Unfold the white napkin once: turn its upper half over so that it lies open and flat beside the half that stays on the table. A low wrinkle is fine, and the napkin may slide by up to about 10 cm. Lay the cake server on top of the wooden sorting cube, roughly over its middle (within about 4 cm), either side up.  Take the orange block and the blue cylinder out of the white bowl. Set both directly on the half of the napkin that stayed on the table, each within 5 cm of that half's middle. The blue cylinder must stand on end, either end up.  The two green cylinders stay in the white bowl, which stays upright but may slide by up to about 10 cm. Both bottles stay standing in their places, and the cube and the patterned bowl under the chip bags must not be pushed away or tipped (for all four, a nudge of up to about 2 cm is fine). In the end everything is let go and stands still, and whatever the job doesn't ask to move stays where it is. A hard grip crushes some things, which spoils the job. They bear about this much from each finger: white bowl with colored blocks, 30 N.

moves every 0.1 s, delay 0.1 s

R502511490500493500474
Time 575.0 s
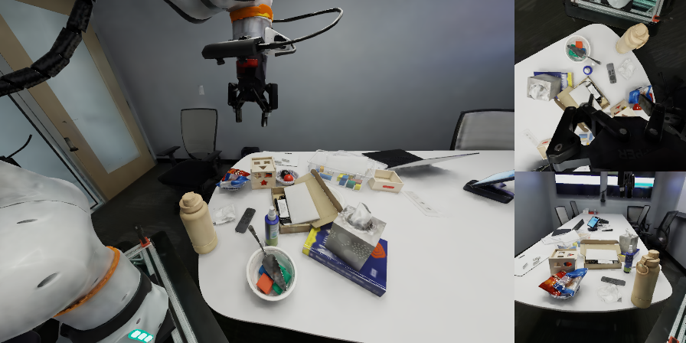C532 R495534361493600493418499558087e415465281

R504523481500486499474
R506525478500485499478
R507530472501482498487
R507531468501479497500
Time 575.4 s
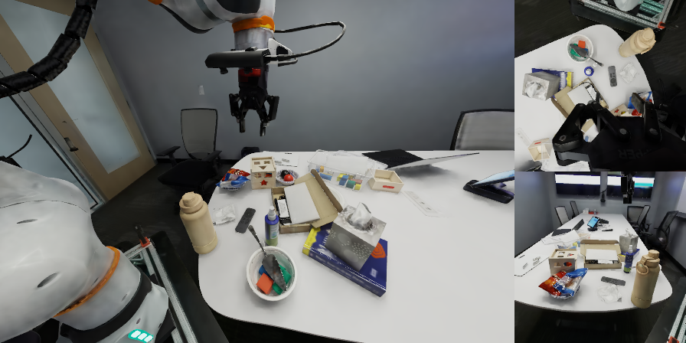C532 R496540358493599491413498549063e415465280

R506526471502481497500
R505528469502480497500
R505530469502478497500
R504526473502481497500
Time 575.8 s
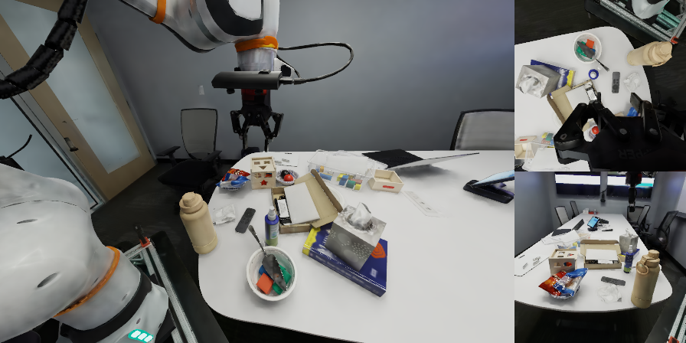C532 R498549350495599491406498533061e413465277

R504528471502480497500
R505530470502478497500
R504525474502480497500
R504528472502479497500
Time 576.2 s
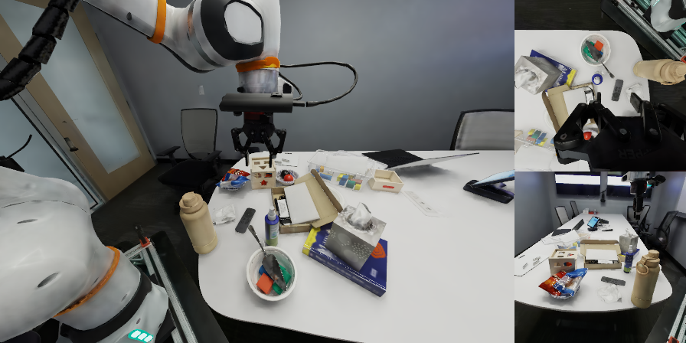C532 R500558342497599490401499515061e411466273

R505529471502478497500
R504525475502480497500
R504527473502479497500
R505529473502478497500
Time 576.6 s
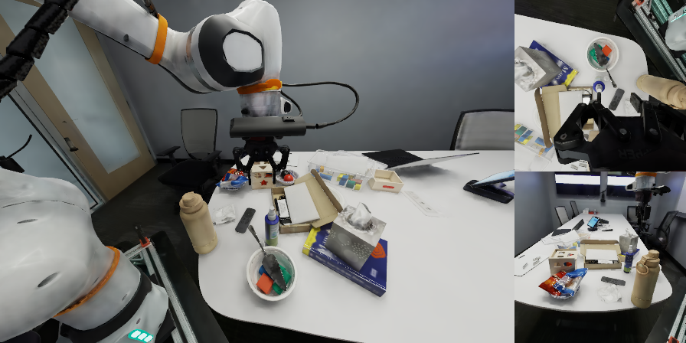C532 R501568333500600490400500494061e410467270

R504525476502480497500
R504528475502480497500
R505530474502478497500
R505526477502481497500
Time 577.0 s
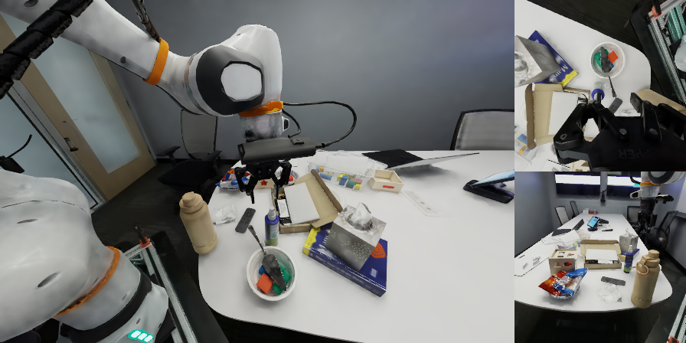C532 R503577326503600491403501475061e410467267

R504530479502481498500
R504534481502481498500
R504532483502482497500
R504538486501488498500
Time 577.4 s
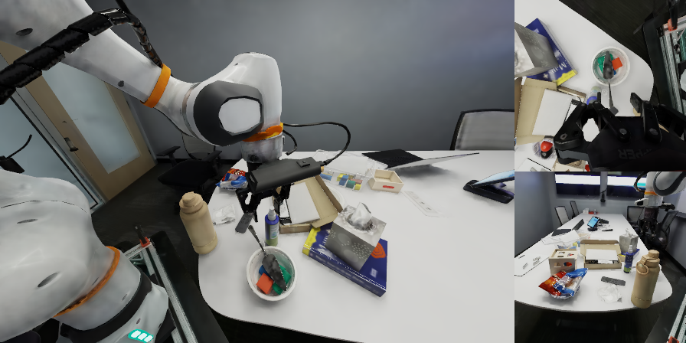C532 R503586320505600493409502459061e411467267

R505542488501493498500
R506544490501496499500
R506548492500497499500
R506550493
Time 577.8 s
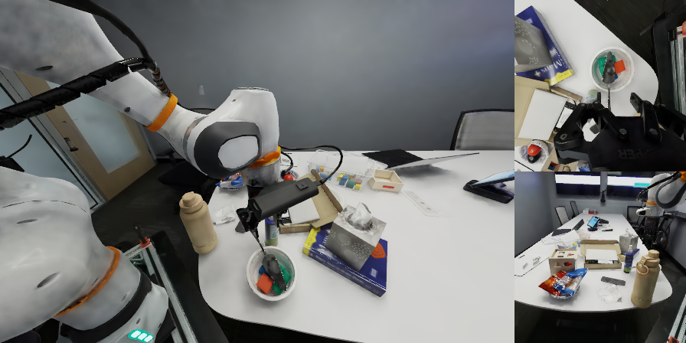C532 R503596318506600494411503455061e415466270

R506549494
R506539495
R507534496
R507529497
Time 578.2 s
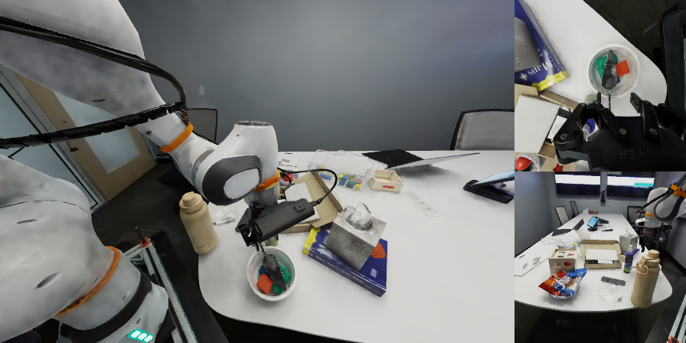C532 R503610317506600494411503455061e425465278

R506525498
R505522498
R505519499
R504516500
